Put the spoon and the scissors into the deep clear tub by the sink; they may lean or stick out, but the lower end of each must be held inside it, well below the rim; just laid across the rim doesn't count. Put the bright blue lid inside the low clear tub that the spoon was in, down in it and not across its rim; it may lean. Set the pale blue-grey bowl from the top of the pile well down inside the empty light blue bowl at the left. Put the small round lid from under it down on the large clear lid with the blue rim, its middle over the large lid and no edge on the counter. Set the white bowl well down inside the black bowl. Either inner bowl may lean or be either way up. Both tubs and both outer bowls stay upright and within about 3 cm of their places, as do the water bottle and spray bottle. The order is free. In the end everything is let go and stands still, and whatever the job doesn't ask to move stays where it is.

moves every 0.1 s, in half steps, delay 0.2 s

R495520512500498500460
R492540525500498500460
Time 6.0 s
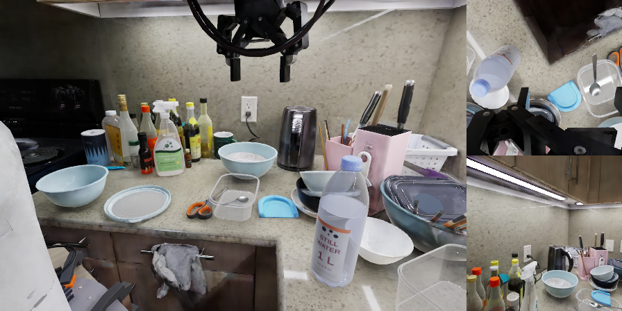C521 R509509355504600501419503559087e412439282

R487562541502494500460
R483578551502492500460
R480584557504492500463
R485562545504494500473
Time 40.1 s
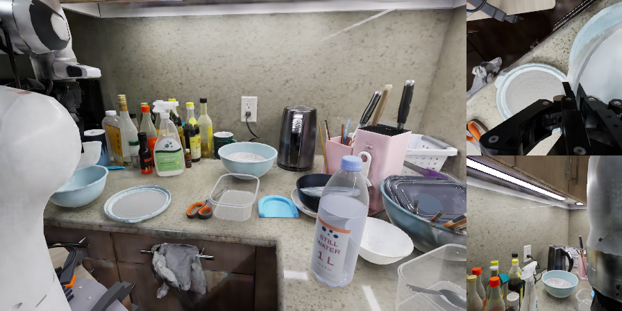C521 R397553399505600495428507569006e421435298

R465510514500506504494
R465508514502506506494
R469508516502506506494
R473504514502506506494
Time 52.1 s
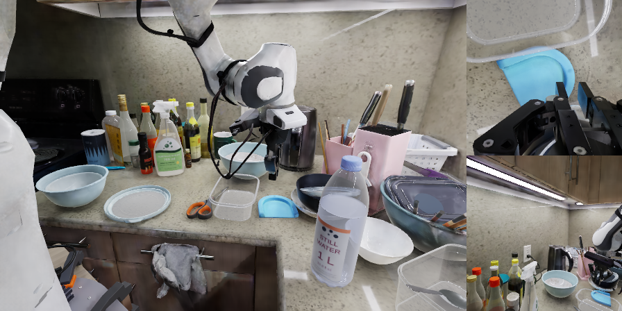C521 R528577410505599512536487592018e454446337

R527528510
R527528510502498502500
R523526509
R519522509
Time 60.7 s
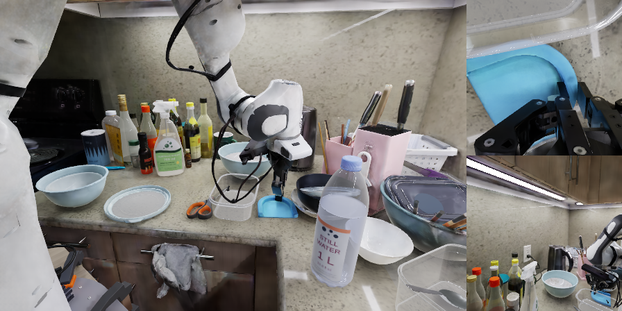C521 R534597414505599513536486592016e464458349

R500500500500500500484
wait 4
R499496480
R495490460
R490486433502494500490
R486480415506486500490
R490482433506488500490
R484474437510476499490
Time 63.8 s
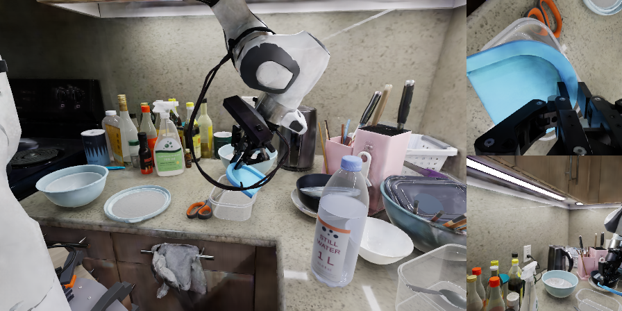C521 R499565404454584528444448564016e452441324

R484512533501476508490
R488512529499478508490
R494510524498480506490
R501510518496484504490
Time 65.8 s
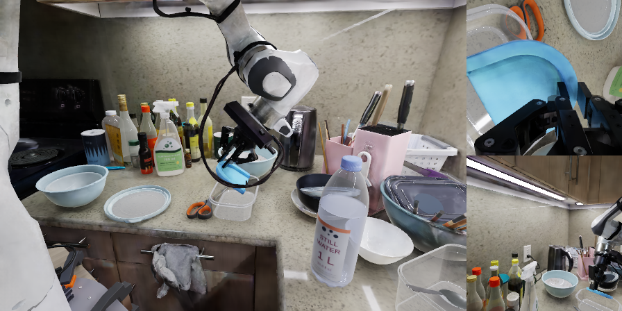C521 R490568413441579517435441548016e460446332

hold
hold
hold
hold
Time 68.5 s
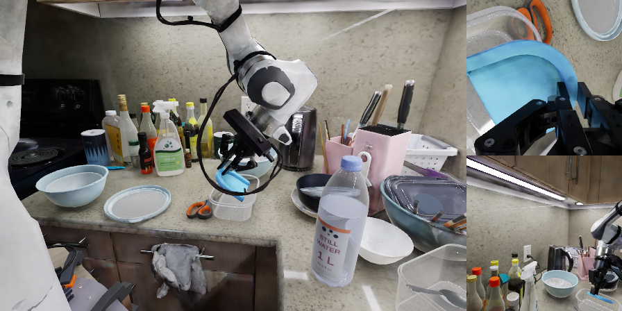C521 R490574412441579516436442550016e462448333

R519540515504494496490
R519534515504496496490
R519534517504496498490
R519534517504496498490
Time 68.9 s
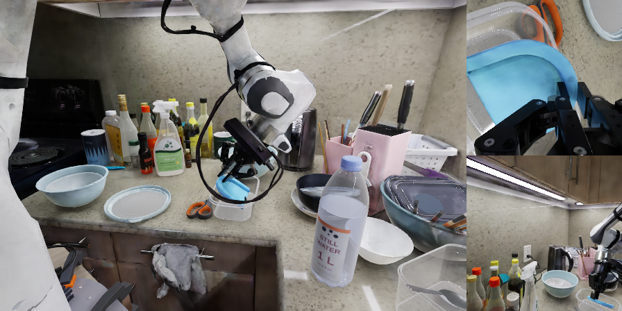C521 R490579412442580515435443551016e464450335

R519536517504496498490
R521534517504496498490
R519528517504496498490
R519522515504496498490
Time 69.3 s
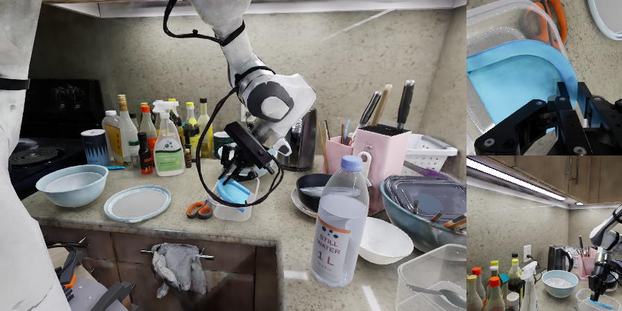C521 R491581412442580515435443551016e466451336

R517518515504496498490
R517516515504496496490
R515516513
R509512509
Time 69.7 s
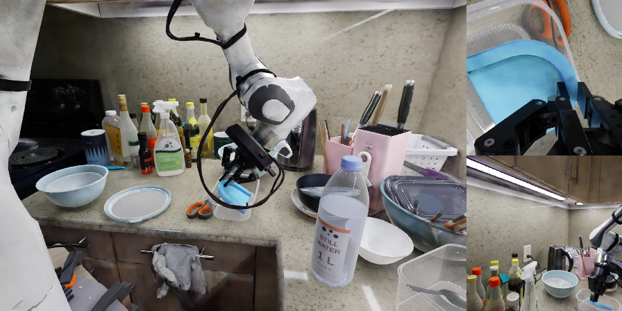C521 R492583412442580515435443550016e467452337

R504508506
hold
hold
hold
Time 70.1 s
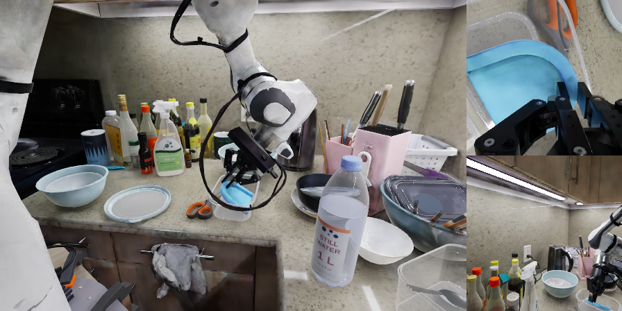C521 R493585414442580515434443549016e468454338

R498498498
R498498498
R498498498
R498498498
R498498498
R498498498
R498498498
R498498498
R498498498
R498498498
R498498498
R498498498
R498498498
R498498498
R498498498
R498498498500500500514
R498498498500500500509
R498498498500500500510
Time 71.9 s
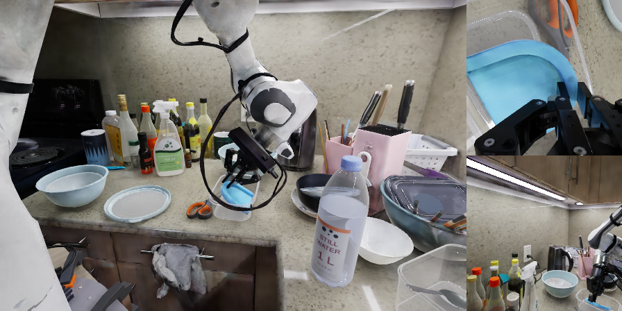C521 R493585414443580515434443548016e468454338

hold
hold
hold
hold
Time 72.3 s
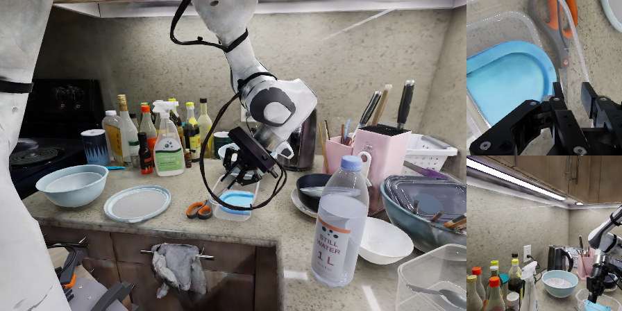C521 R493584414443580515433443548025e468453338

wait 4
R508478497
R514458497
R528430492500502498500
R539410485498504498500
R561410478491514489500
R577416475487524479500
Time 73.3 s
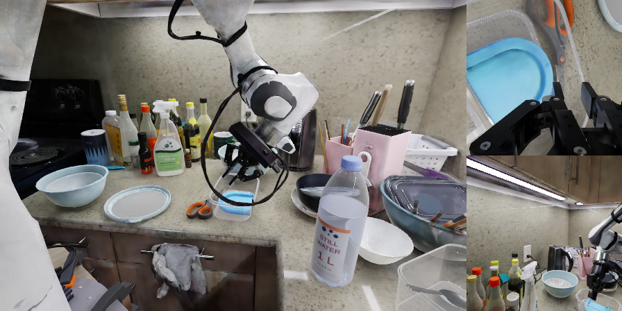C521 R495580414444581516432444548025e466451336

R582430473480532473500
R584444473478534469500
R559468480484526477500
R559478480482528475500
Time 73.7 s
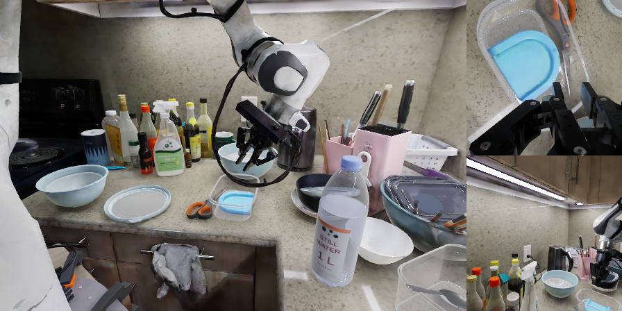C521 R506568411456588517432455558025e460446332

R567484478478532473500
R582484473474536470500
R588482472472538470500
R592482472472538472500
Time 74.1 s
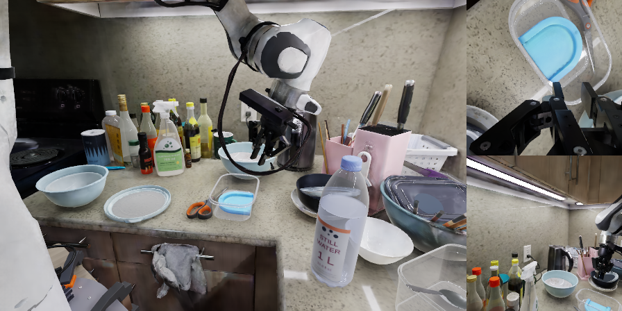C521 R517563407471595514436470570025e456444329

R597482476470538472500
R601486477468540474500
R603490481468540474500
R603496481467540478500
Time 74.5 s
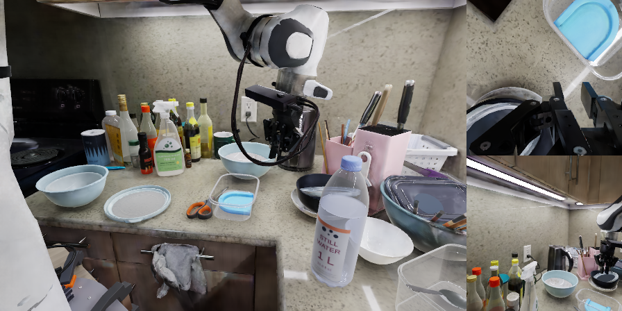C521 R529560402488599503446490584025e455443329

R603502479463542480500
R603506477461542484500
R605508477459542485500
R579510487469530490500
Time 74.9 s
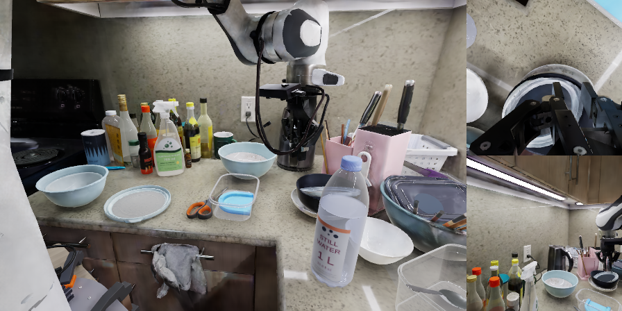C521 R542557397501599490463510592025e458446332

R573514487469528492500
R567516484472528494500
R565514482472528494500
R553512489478522495500
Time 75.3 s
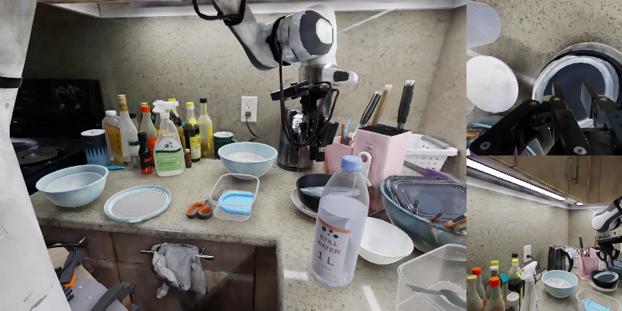C521 R553557394504597476478525594025e463451338

R546516491482516497500
R538516492484512499500
R533516490486510501500
R531516490488510501500
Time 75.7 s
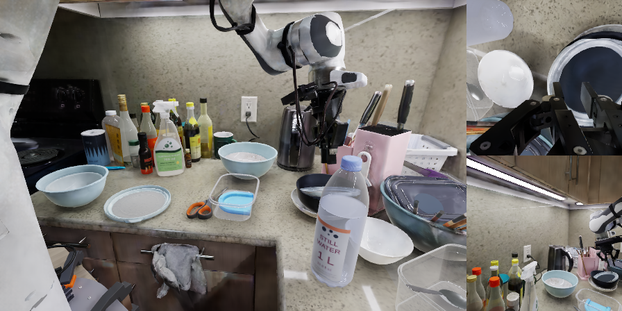C521 R559558392504595468488533594025e468456342

R529514490488510501500
R527514490488508501500
R525514490488508499500
R523514490490508499500
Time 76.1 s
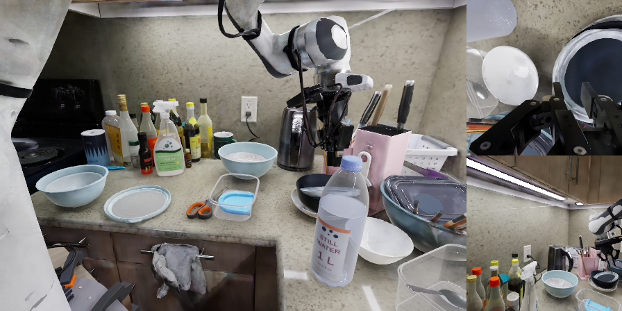C521 R562559390504594465490535593025e470458344

R518514493490508501500
R514510493492506501500
R510508495492506503500
R510508495492504503500
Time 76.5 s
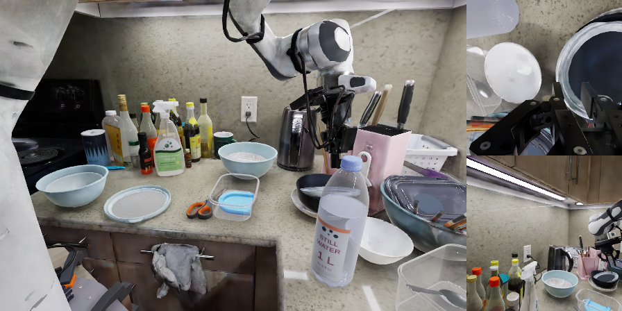C521 R564560389504593463492537593025e471460345

R508508497492504503500
R508508497492504501500
R510508499494504500500
R508506499
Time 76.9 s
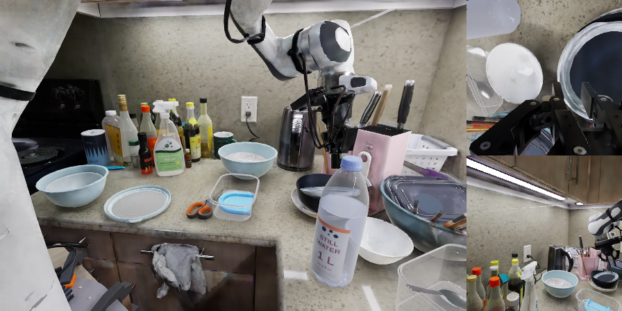C521 R565560389503592462492538592025e472461346

R506502502
hold
R500496500
R498496500
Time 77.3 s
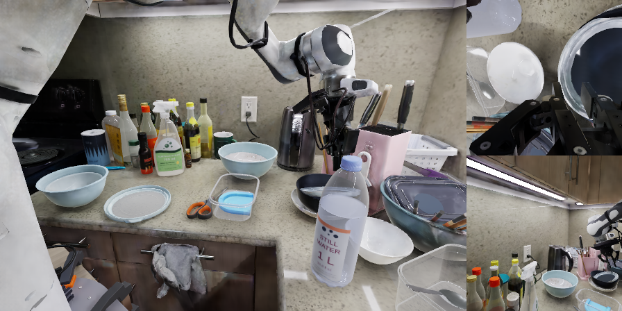C521 R566562389502592460494540591025e473463347

R496496498
R496498498
R496498498
R496498498
R496498498
R496498496
R496498496
R496498496
R496498498
R496500498
R496500498
R496500498
R496500498
hold
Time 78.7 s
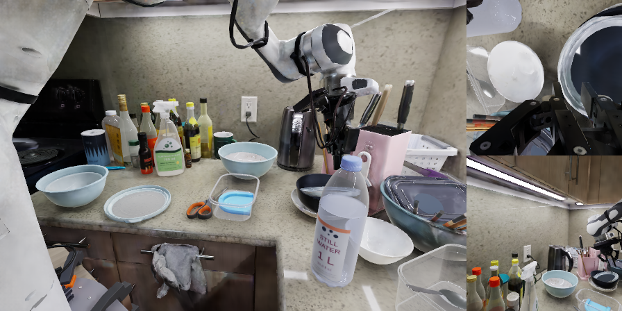C521 R566561389503592460494540591025e473463347

hold
hold
hold
hold
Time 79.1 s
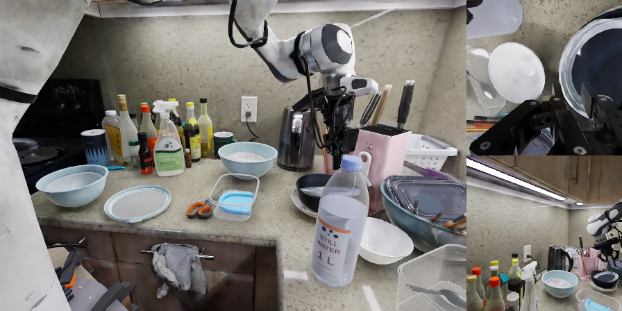C521 R565561389502592460494540591025e473463347

R501520490
R501538480
R503536480
R507540480
R509538481
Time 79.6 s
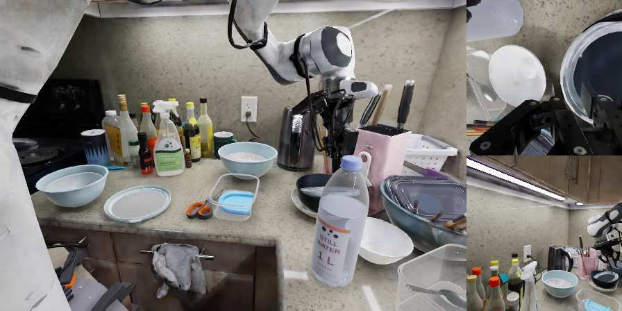C521 R565563387501591459493541591025e473463347

R509538483
R509536485
R511530489
R511526491
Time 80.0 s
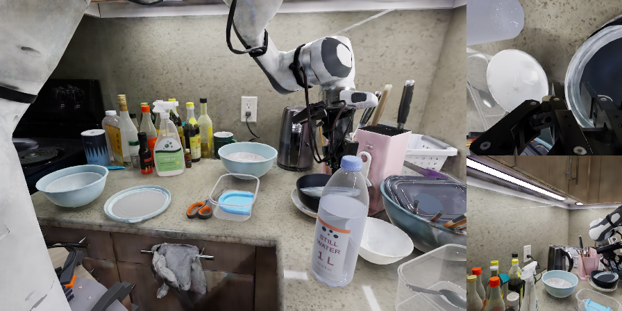C521 R564569384501591459493541591025e473463347

R514524493
R514524495
R514524495
R516522497
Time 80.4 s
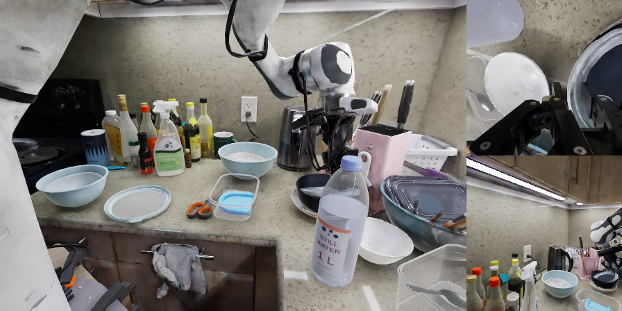C521 R564572382501591459493541591025e473463346

R516518499
R516514499
R516512501
R516512501
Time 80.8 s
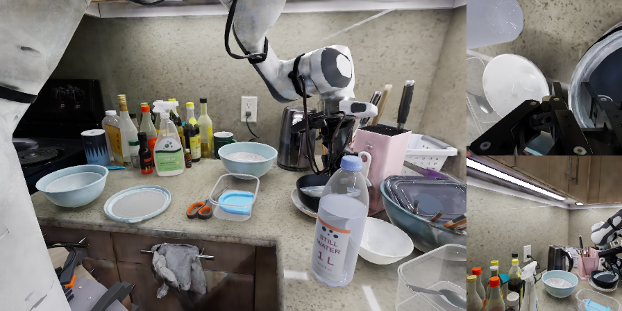C521 R564573381501591459493541591025e473463346

R516510501
R516510501
R514510501
R510510503
R506508504
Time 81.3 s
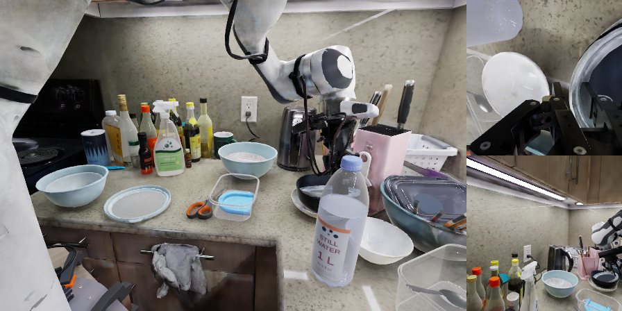C521 R565574381502591460494540591025e474463346

R502504506
R500500506
R502498506
R502496504
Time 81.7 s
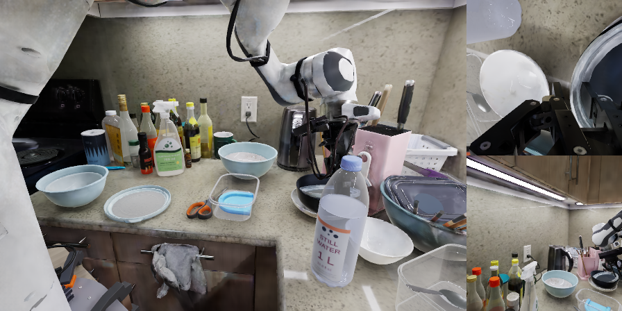C521 R565575381502592460494540591025e474463346

R504496502
R504498502
R502498500
hold
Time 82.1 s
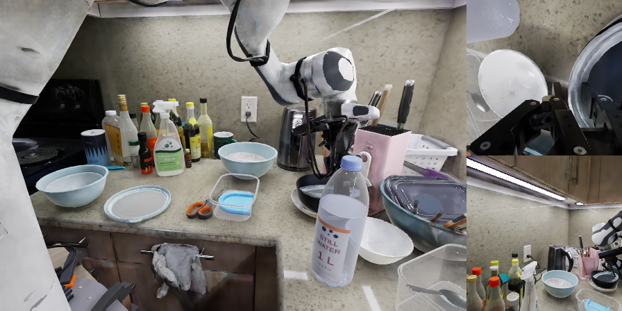C521 R566575381503592460494540592025e474463346

hold
hold
R498500500500500500475
R498500500500500500475
R498500500500500500477
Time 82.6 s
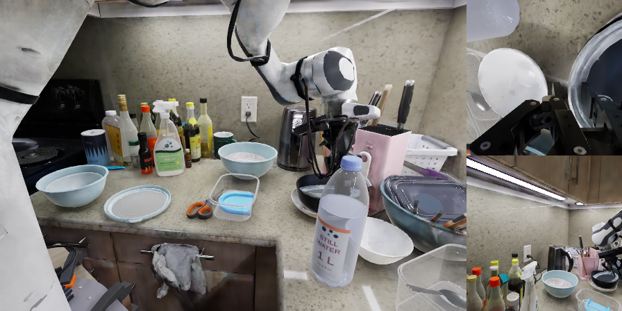C521 R566575382503592460494540592024e474464346

R498500498500500500487
R500498498500500500488
R500498498500500500488
hold
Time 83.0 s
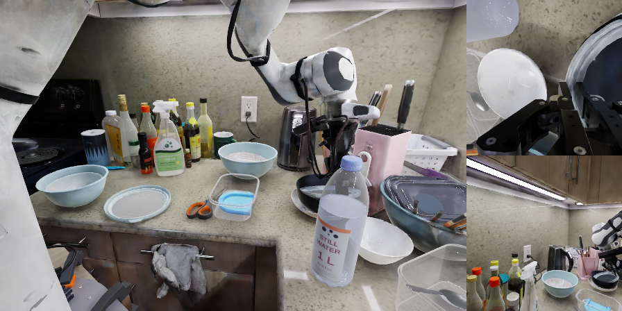C521 R566575382503592460494540592012e474463346

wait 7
R496478494
R493456492
R491422487
R485394483
R471390484
R455398487500494504490
R429424493502486504490
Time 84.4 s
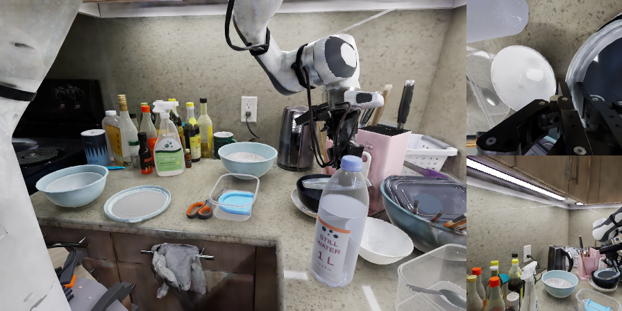C521 R566566381503592461495540592012e472460344

R408448498502478504490
R392464499504476506490
R384478501506472506490
R384488503508470503490
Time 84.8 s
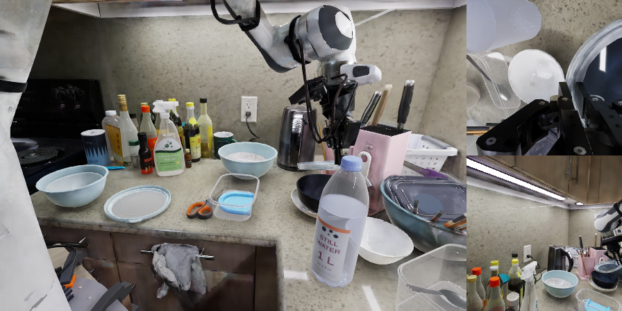C521 R560553380504592462492539592012e465453339

R384496503510468501490
R408500500508474501490
R408506502508472501490
R406510504510470503490
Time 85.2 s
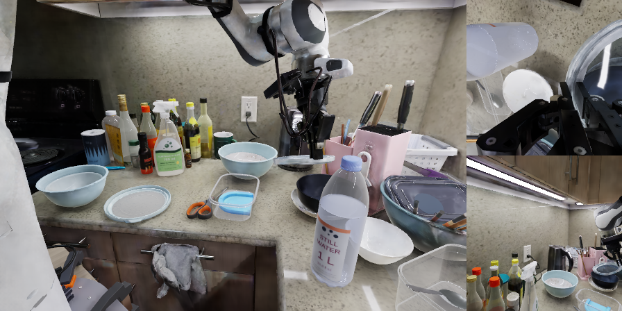C521 R545551382507593464481537591012e456445333

R396512507512468503490
R414510506510474501490
R412508506510474501490
R408510506510472501490
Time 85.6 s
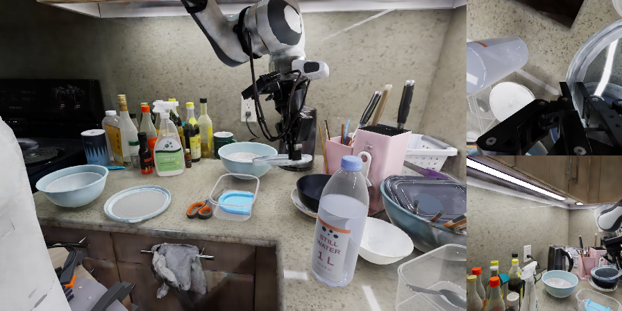C521 R533552384509594468471533590012e450441328

R400514508510470503490
R416512505508474503490
R414510506510474503490
R410512508510472503490
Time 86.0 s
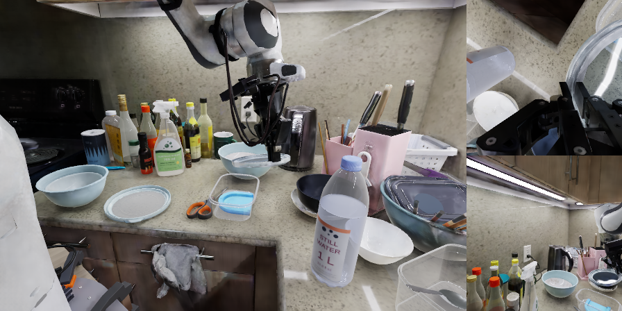C521 R522554386512595472461531587012e443438323

R400514510512470505490
R416512507510476503490
R412512510510476505490
R406512510510474507490
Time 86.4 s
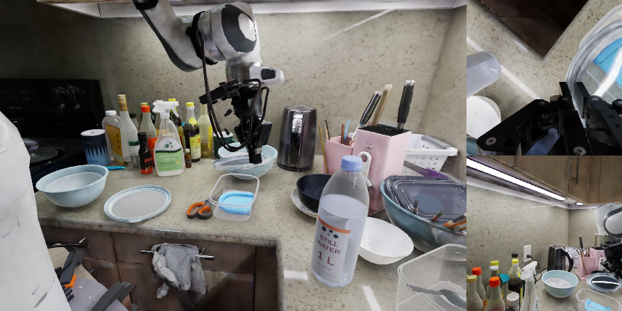C521 R511556388514596475451528582012e438437319

R397514515512472507490
R413512512512478507490
R408512510513476509490
R404512510513474509490
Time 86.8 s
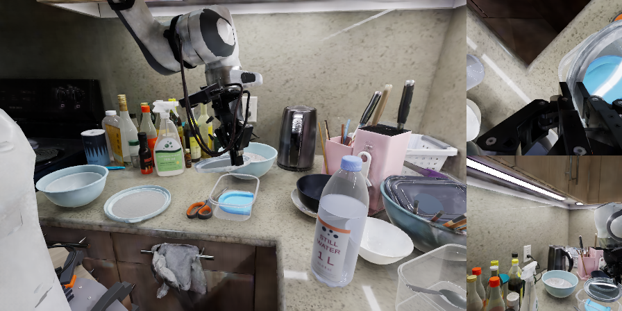C521 R500558390515596479442526577012e434436316

R395514513513472511490
R412510510511478509490
R410510510511478509490
R407512512511476509490
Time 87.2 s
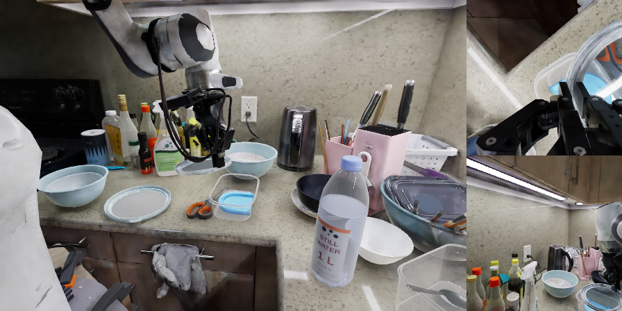C521 R488560392515597483433523571012e430435312

R397516515511474511490
R414512510511478509490
R412514510511478509490
R410516510511476511490
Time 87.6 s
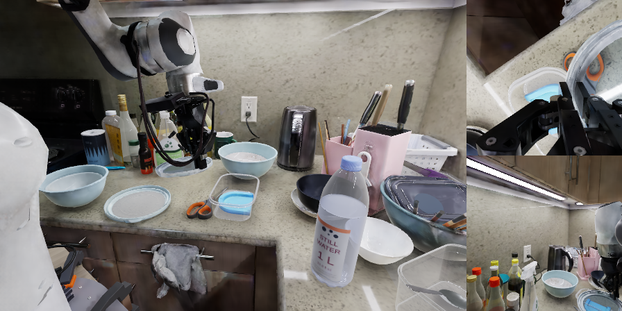C521 R476562394514598487425520564012e428435309

R399520513511474511490
R416516509509478509490
R418522507509480509490
R422524507509480509490
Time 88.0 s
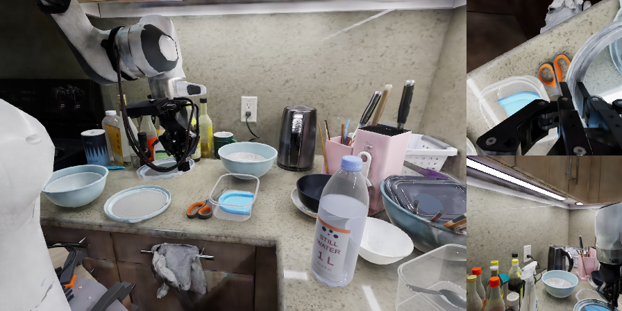C521 R465564396513599490418516556012e426435308

R424528507509482509490
R430526506507482510490
R442522506507486510490
R454522507505490508490
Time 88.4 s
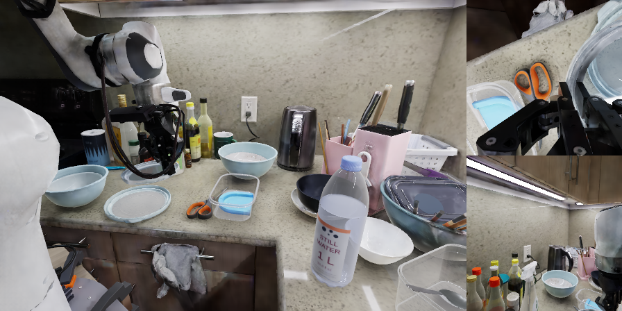C521 R455568397512599493414514548012e425435308

R462524506505494508490
R466526506505494508490
R466526504505496508490
R468524504505496508490
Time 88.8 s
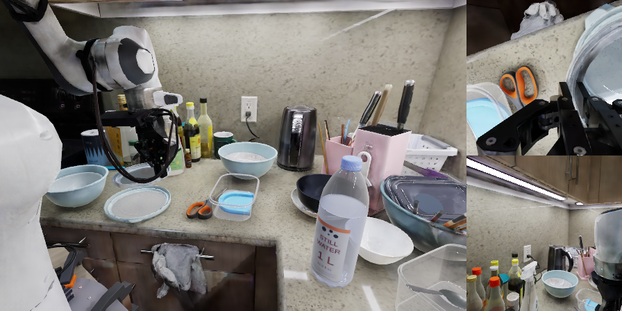C521 R450570398511599494411512545012e425435308

R468522504504498506490
R468520504504498506490
R472518504504498506490
R476514504504500506490
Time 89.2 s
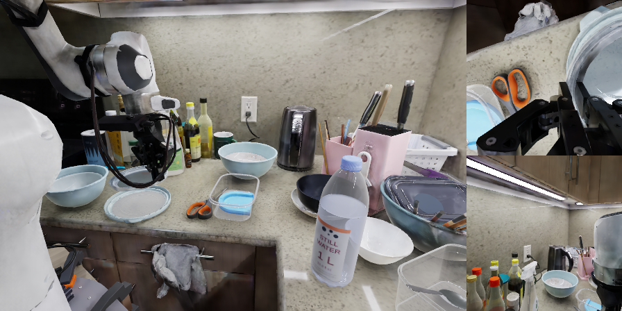C521 R448573398510599495410511543012e425435310

R480510503504502506490
R482508501504502506490
R482508501504502506490
R482506501502502506490
